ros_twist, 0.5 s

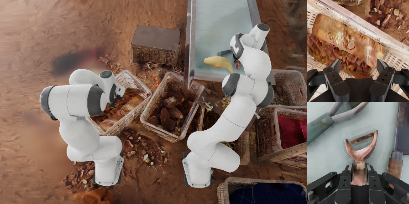R 692 -610 529, 10 -2 -99, -19 -98 0, 23. L 400 277 400, -1 0 -100, -96 27 0, 70. Camera -183 8 1537, 46 0 -89, 2 -100 1

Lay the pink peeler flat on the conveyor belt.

right_twist: {linear: {x: 0.002, y: -0.002, z: -0.002}, angular: {x: 0.00, y: 0.01, z: 0.00}}
right_gripper: {position: 0.047}
left_twist: {linear: {x: 0.000, y: 0.000, z: 0.000}, angular: {x: 0.00, y: 0.00, z: 0.00}}
left_gripper: {position: 0.070}
